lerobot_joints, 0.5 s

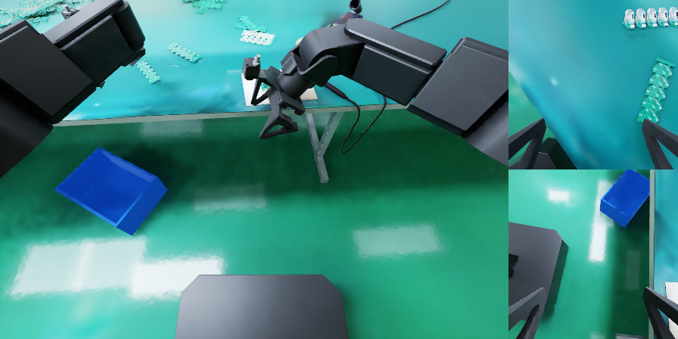R joints -63 21 73 -70 -61 55 49, 568 13 83, -11 59 -80, 98 18 0, 100. L joints 64 -27 -61 55 68 80 -54, 720 381 83, 27 42 -87, 84 -54 0, 99. Torso joints 100. Base. Camera 219 26 460, 50 0 -87, 0 -100 0
{"right_j1.pos": -63.3, "right_j2.pos": 21.0, "right_j3.pos": 72.5, "right_j4.pos": -69.9, "right_j5.pos": -61.4, "right_j6.pos": 54.9, "right_j7.pos": 49.4, "right_grip.pos": 100, "left_j1.pos": 63.8, "left_j2.pos": -26.6, "left_j3.pos": -61.2, "left_j4.pos": 54.9, "left_j5.pos": 68.1, "left_j6.pos": 80.0, "left_j7.pos": -53.6, "left_grip.pos": 99, "t1.pos": 100.0, "forward.pos": 0.0, "left.pos": 0.0, "turn_left.pos": 0.0}

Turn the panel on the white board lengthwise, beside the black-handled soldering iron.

{"right_j1.pos": -63.3, "right_j2.pos": 21.0, "right_j3.pos": 72.5, "right_j4.pos": -69.9, "right_j5.pos": -61.4, "right_j6.pos": 54.9, "right_j7.pos": 49.4, "right_grip.pos": 99, "left_j1.pos": 63.8, "left_j2.pos": -26.6, "left_j3.pos": -61.2, "left_j4.pos": 54.9, "left_j5.pos": 68.1, "left_j6.pos": 80.0, "left_j7.pos": -53.6, "left_grip.pos": 99, "t1.pos": 100.0, "forward.pos": 23.3, "left.pos": -6.1, "turn_left.pos": -0.4}
